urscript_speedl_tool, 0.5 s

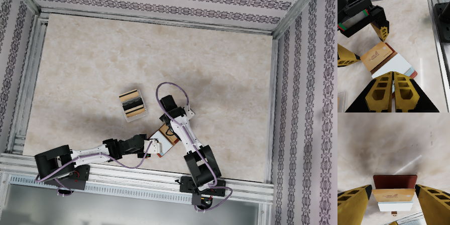R 23 1415 188, 0 100 -3, 70 -2 -72, 84. L -55 1396 110, 75 65 14, 6 14 -99, 0. Camera 1451, 0 98 18, 100 0 0

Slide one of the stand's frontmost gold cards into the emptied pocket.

speedl(in_tool([-0.008, 0.012, 0.001, -0.01, -0.01, 0.02]), a=5) # right
rq_move(36) # right
speedl(in_tool([-0.024, 0.007, 0.020, 0.00, 0.00, 0.00]), a=5) # left
rq_move(255) # left
